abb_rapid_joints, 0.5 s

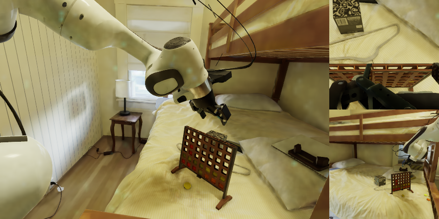R joints 74 36 -87 -128 72 159 137, 635 -163 423, 60 -25 -76, -33 -94 5, 88. Camera 30 -280 641, 83 47 -30, 51 -86 5
MoveAbsJ [73.6,35.5,-86.6,-128.0,72.4,159.4,137.4], vmax, fine, tool0;
g_MoveTo 87.8;

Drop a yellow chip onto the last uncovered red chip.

MoveAbsJ [74.0,36.0,-87.2,-127.9,69.6,158.5,141.4], vmax, fine, tool0;
g_MoveTo 88.2;
